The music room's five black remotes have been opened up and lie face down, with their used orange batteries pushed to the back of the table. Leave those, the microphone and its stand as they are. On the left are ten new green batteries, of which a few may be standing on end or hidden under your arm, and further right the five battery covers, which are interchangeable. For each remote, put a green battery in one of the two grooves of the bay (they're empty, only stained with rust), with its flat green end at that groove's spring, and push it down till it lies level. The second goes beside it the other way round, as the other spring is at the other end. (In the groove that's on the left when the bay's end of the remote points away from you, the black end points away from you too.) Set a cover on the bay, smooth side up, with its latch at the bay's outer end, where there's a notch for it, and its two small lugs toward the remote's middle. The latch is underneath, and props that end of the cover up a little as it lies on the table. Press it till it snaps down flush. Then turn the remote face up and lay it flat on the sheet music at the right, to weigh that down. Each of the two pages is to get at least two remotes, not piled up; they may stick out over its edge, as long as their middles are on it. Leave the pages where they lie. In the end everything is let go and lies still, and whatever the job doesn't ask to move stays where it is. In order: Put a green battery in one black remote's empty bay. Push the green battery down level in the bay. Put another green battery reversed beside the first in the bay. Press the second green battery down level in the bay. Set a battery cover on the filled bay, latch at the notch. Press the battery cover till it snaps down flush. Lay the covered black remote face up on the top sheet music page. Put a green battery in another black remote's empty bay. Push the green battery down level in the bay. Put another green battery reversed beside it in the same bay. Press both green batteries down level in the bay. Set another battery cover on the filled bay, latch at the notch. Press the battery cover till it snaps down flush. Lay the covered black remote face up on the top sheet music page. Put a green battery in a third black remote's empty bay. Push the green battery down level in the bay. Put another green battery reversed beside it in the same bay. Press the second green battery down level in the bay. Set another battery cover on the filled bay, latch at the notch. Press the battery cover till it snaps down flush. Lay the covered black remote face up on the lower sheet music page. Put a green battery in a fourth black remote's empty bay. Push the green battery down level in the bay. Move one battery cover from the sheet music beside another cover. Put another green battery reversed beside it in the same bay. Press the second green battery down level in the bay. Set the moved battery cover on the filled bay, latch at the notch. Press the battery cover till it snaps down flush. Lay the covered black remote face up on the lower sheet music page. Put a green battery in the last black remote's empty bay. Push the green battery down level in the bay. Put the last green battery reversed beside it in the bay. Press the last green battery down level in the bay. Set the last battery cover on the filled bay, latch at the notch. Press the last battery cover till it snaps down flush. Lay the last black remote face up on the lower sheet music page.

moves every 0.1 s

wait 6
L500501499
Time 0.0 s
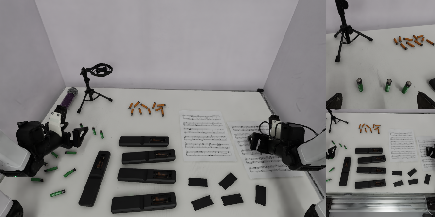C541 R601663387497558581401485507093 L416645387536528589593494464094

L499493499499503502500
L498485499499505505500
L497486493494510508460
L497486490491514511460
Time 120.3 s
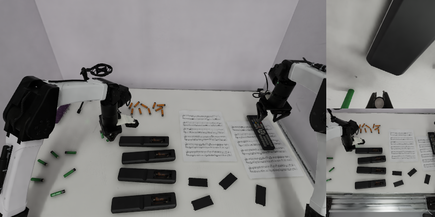C541 R609649400501600504400501497062 L447662384489599500541504409010

L488518483493501505500
L488516483492501505500
L488514483492501505500
L487513482492501505500
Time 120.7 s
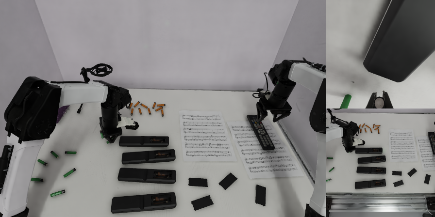C541 R609649400501600504400501497062 L447664384489599500541504409010

L487511482492501505500
L487509482492501505500
L488508483492501505500
L488508483492501505500
L488508483492502505500
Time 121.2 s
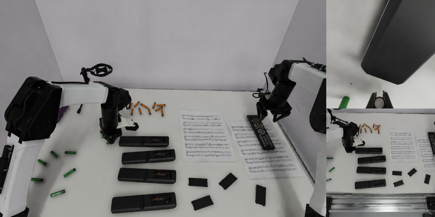C541 R609649400501600504400501497062 L447665383488599499541504409010

L488507484493501505500
L490504486494501504500
L493501491496501503500
L496499496
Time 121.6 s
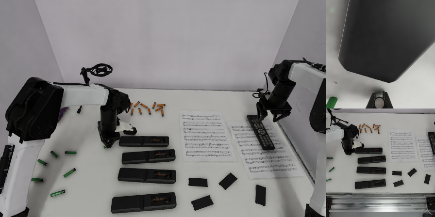C541 R609649400501600504400501497062 L444667380485599493540500408010

L498499499
hold
hold
L501499502
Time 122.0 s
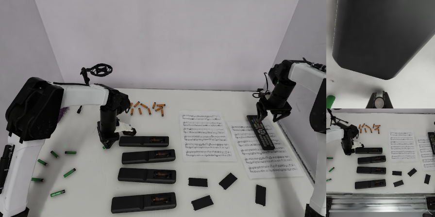C541 R609649400501600504400501497062 L444667379484598492539499408010

L501499502
L501499502
L501499502
L501499502
L501499502
L501499502
L501499502501500499517
L501499502501500499517
L501500502501500499512
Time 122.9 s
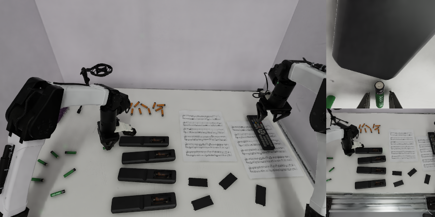C541 R609649400501600504400501497062 L444667379484598492539499408026

L502499501
L502499501
L502499501
L501500502
hold
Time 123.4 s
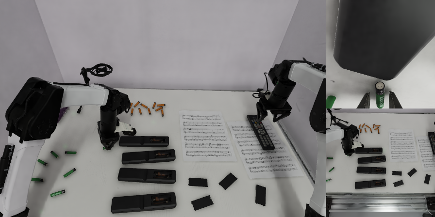C541 R609649400501600504400501497062 L444667379484598493539500408026

L503493504502500499500
L504487506502500498500
L504472506504500498500
L504458507505500497500
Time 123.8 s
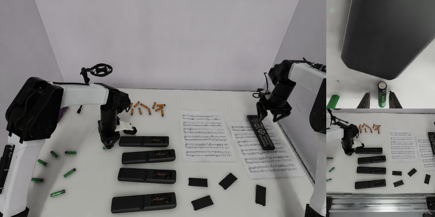C541 R609649400501600504400501497062 L445666380485599494539500408026

L503450503504500497500
L501445501503500498500
L500451498503500496500
L498461495502501495500
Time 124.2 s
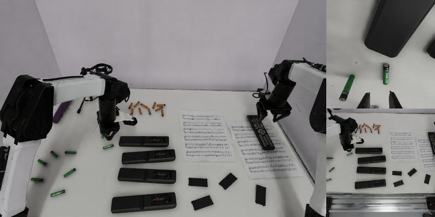C541 R609649400501600504400501497062 L446655382487599498539503408026

L498474494504501489506
L501481496507502482506
L500487498510502477500
L503488504514502473500
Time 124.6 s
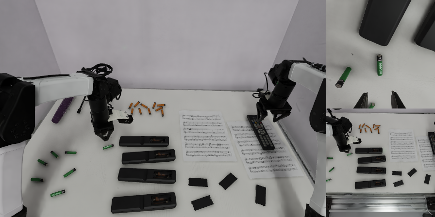C541 R609649400501600504400501497062 L444651378499600501538502408031

L508488509516502471500
L512488511517503469500
L513487513518504469500
L513486513518504468500
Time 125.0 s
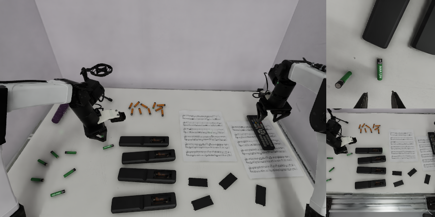C541 R609649400501600504400501497062 L442651378523597513539503408031

L513486514519504468500
L513486515520504468500
L512495513518504471500
L511501511515504475500
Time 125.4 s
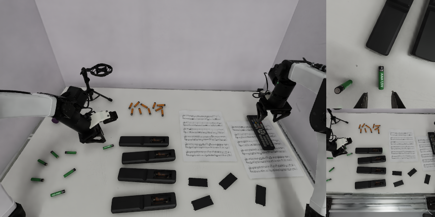C541 R609649400501600504400501497062 L442654378545586523540504408031

L510504510513504478500
L510498510511504483500
L509498509509503487500
L507499506506503490500
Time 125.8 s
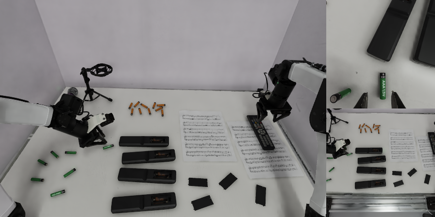C541 R609649400501600504400501497062 L443656379555578529539506408031

L505504502503502492500
L502508499500501494500
L502508498500501494500
L501508498500501495500
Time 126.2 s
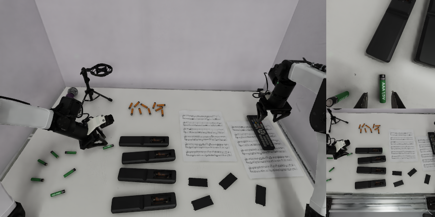C541 R609649400501600504400501497062 L443658379557577529539506408031

L501506498500501495500
L501505498499501496500
L501503497498501496500
L501502497499501497500
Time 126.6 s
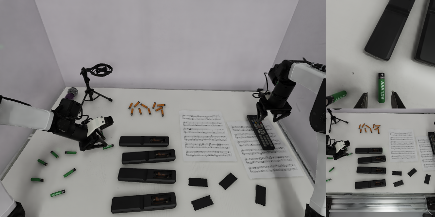C541 R609649400501600504400501497062 L443659379558576529540505408031

L502502497499501497500
L502502497499501497500
L502502497499501497500
L502502497499501497500
L502502497499501497500
L502501498499501497500
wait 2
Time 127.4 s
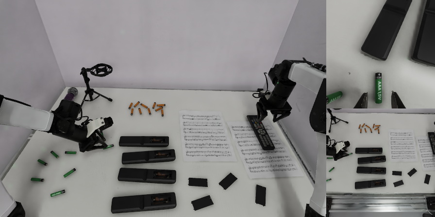C541 R609649400501600504400501497062 L443660378559576527539503408031

hold
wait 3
L497502501500499502500
L495504501501499503500
L495509501500499503500
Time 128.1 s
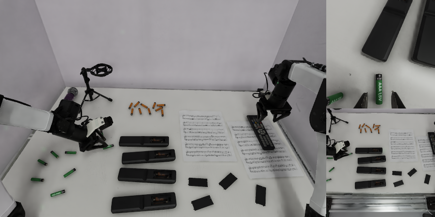C541 R609649400501600504400501497062 L443660378560575528539503408031

L495513501499500503500
L496514502499499503500
L497513502499500503500
L498509503
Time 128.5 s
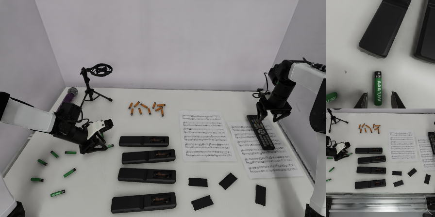C541 R609649400501600504400501497062 L442664378560576526539501408031

L498509503500499503500
L498509503
L498508502
L498508502500499503500
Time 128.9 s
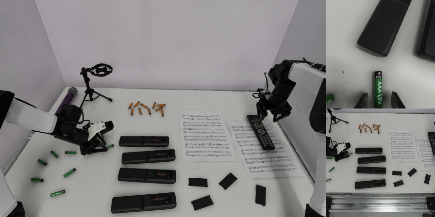C541 R609649400501600504400501497062 L442666378559576525538500408031

L497506501
L498504502
L498502502
L498502502
L498502502
L498502502
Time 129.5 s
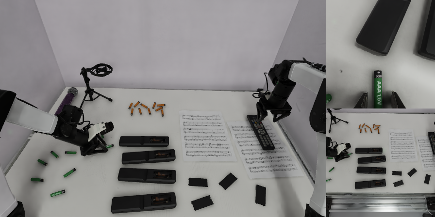C541 R609649400501600504400501497062 L442667378559577525539500408031

L498502502
L499501502
hold
hold
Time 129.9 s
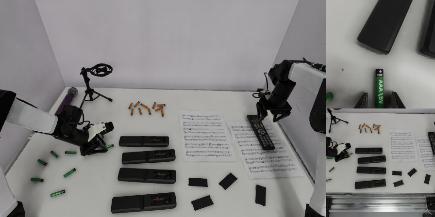C541 R609649400501600504400501497062 L442667378558577525539501408031

L499500501500500501469
L498500502500500501469
L499500501500500501484
L499501500500500501492
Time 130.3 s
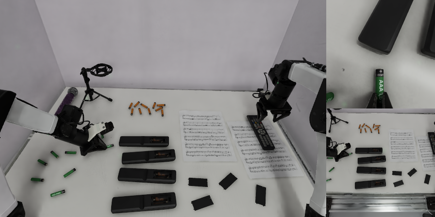C541 R609649400501600504400501497062 L442667378558578526539501408009

L500501500500500501492
L499500501500500501492
L500487506503500500492
L501473511505500499492
L501455508505500499492
L502439505504500498492
L504428502504501497492
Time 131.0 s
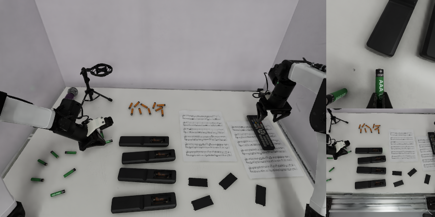C541 R609649400501600504400501497062 L441659380556578528540504408009

L505428499503501497492
L518456496497505501492
L530482494492508504492
L542497495491512506492
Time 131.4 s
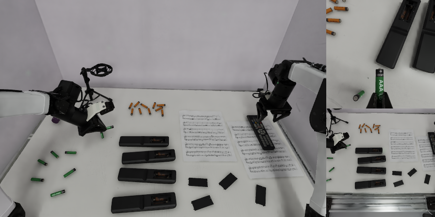C541 R609649400501600504400501497062 L446645383555579527536506407009

L548504495491513507492
L547503497492513507492
L533496498496509504492
L533494499497510504492
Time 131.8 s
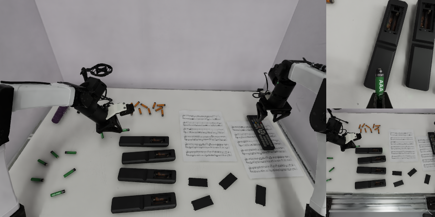C541 R609649400501600504400501497062 L459648384551585515524502403009

L534495498497511505492
L545494500496514506492
L536496497497511504492
L533496495497510504492
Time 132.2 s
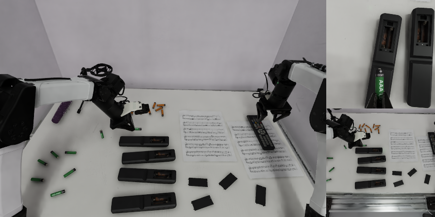C541 R609649400501600504400501497062 L471648385547588508513502401009

L531496496497510505492
L542493502498512505492
L536495499498511503492
L530501494497509503492
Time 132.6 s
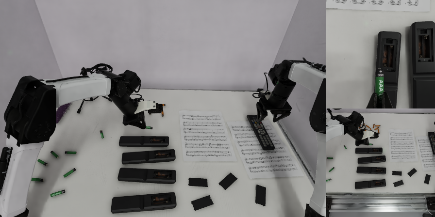C541 R609649400501600504400501497062 L482648388543590504503502400009

L521504494497507502492
L523503500499506501492
L522502499500506500492
L516504495499504499492
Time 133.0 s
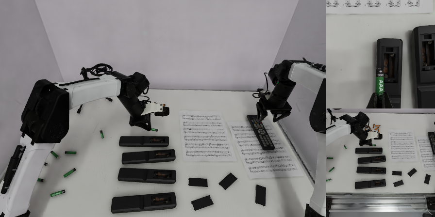C541 R609649400501600504400501497062 L487651389540592501499502400009

L510504493499503499492
L506503494
L505505495
L505508494498501498492
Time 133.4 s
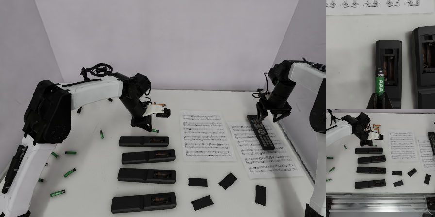C541 R609649400501600504400501497062 L488652389540592501498502400009

L505511493498501498492
L505510493498501498492
L505509492497501498492
L505507492497501498492
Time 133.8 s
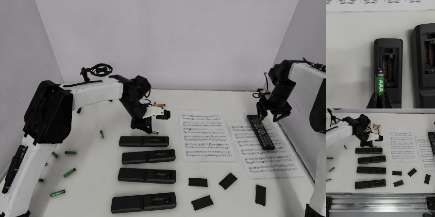C541 R609649400501600504400501497062 L487654389539592501498502400009

L505505493497501498492
L505504492498501498492
L505504493498501498492
L505503493498501498492
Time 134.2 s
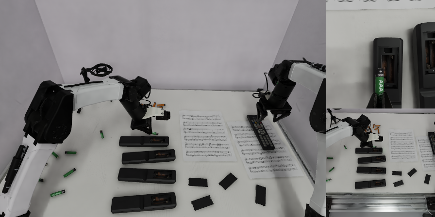C541 R609649400501600504400501497062 L487655389539592500498501400009

L506501493498501498492
L505501493498501498492
L505500494498501498492
L504499496498501498492
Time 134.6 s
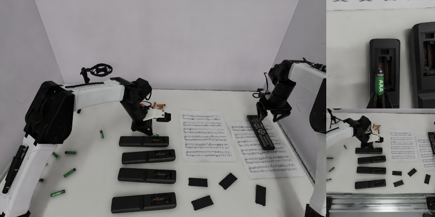C541 R609649400501600504400501497062 L488656387539592499497500400009

L503497498
L502497499
L501497500
L500498501
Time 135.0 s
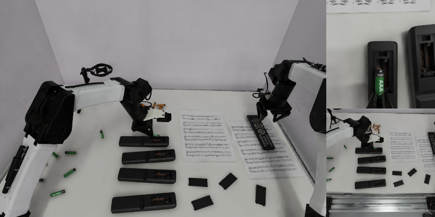C541 R609649400501600504400501497062 L489656387540591498496499400009

L500498501
L500498501
L500498502
L500498502
L500498501
L500498501
L500498501
L500498502
L500499502
L501501502501501499492
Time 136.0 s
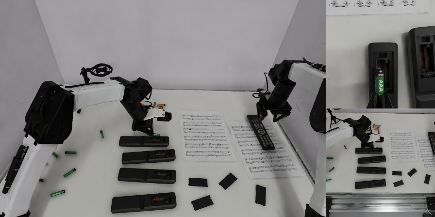C541 R609649400501600504400501497062 L489655387541591498496500400009

L501506501
L502510500499501499492
L502512500
L503514500
L504514501499501499492
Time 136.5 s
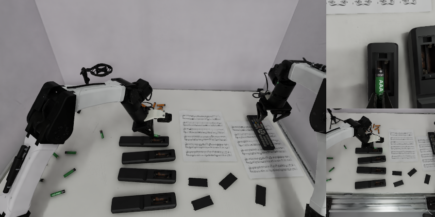C541 R609649400501600504400501497062 L489657387541591497496499400009

L504513501
L504512501499501499492
L503510501
L503506501
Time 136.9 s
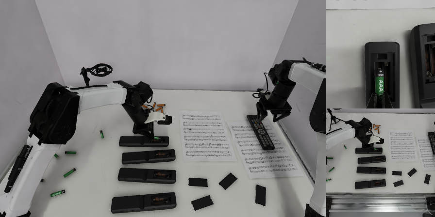C541 R609649400501600504400501497062 L489660387541591495496497400009

L504503502
L503502502
L503502501
L503502501
L503502501
L502503501
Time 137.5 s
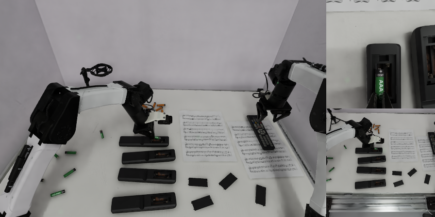C541 R609649400501600504400501497062 L490660387542591496496498400009

L501503500
L500503499
L499503498
L499503498
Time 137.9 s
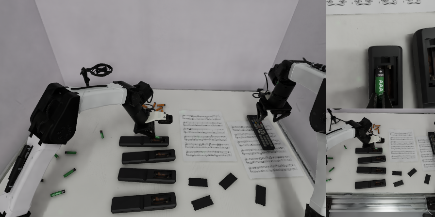C541 R609649400501600504400501497062 L491660388542590496496498400009

L499503498
L499503498
L498503498
L498504497498500500492
L499505496497500500492
L499504496
L499503497
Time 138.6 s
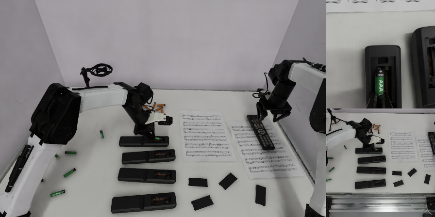C541 R609649400501600504400501497062 L491662387542590495495497400009

L499501498
L499500498
L499500498
L498500499
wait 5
L501499501
L504499502500499498492
L504499501
L503499502
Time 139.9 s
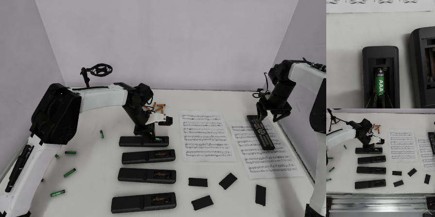C541 R609649400501600504400501497062 L491662386543590494495496400009

L503500502
L502499503
L503499503501499499514
L502499503501499499510
L502499502500499499509
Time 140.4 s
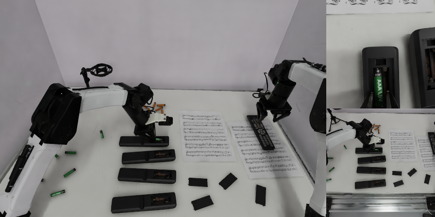C541 R609649400501600504400501497062 L491662387544590494495496400019

L501500503
hold
hold
hold
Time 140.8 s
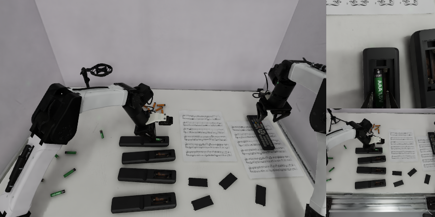C541 R609649400501600504400501497062 L491662387544589494495495400019

L501496502501500500500
L502492502502500499500
L503479504505500498500
L504466506507500496500
L503465507507500496500
L503464507507500496500
L503465507502490496500
L503466506496480497500
L503468506486462497482
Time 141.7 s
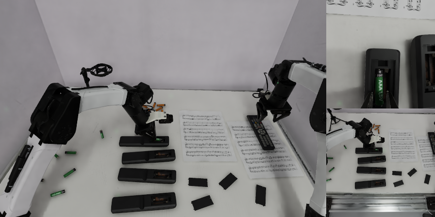C541 R609649400501600504400501497062 L492661387545589494506491401014

L503469506478448498482
L502470506471437498492
L502471505468432499500
L502471505467429499500
